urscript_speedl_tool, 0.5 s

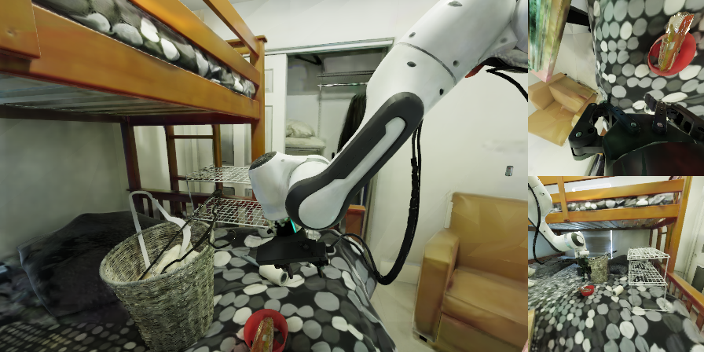R 113 374 501, 34 93 16, -91 28 30, 76. Camera 556, 0 20 98, 100 0 0

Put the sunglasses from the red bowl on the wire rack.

speedl(in_tool([0.075, 0.074, 0.037, -0.16, -0.22, 0.09]), a=5)
rq_move(52)
